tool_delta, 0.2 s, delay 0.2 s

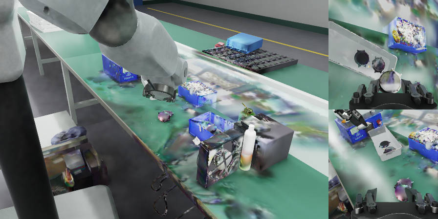R -21 414 850, -10 61 78, 98 21 -4, 59. L -93 389 1123, 55 80 -23, 47 -52 -71, 45. Camera 530, 0 47 88, 100 0 0

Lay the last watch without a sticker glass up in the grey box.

R481525532484466479501 L552422532552507516488
